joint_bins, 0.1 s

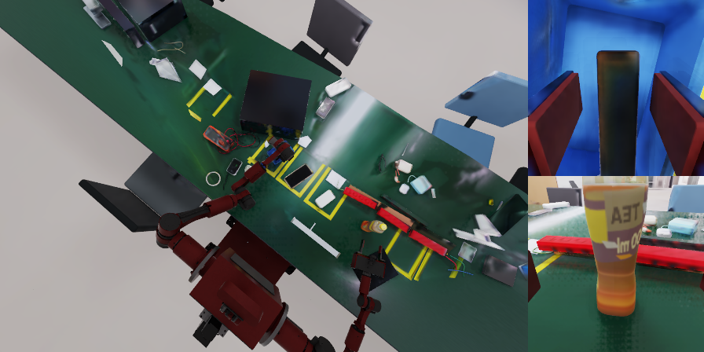R joints 108 -39 -107 -97 68 17 -14, 556 -440 133, 93 34 -14, 34 -94 -1, 92. L joints -142 -111 92 -54 13 96 -6, 695 268 57, 20 -3 -98, -13 -99 0, 40. Camera 288 94 1472, 15 12 -98, 62 -79 0

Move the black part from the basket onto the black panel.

128 128 128 128 128 128 128 254 128 128 128 128 128 127 128 109
